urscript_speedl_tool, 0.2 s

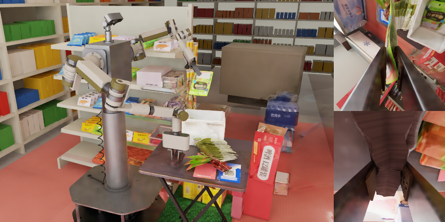R 50 859 1538, 0 100 1, 94 0 -34, 26. L 201 445 1899, 43 69 -58, 8 61 79, 10. Camera 909, 0 34 94, 100 0 0

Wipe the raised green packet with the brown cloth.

speedl(in_tool([-0.006, -0.002, 0.036, 0.00, 0.00, 0.00]), a=5) # right
rq_move(191) # right
speedl(in_tool([0.000, 0.000, 0.000, 0.00, 0.00, 0.00]), a=5) # left
rq_move(240) # left
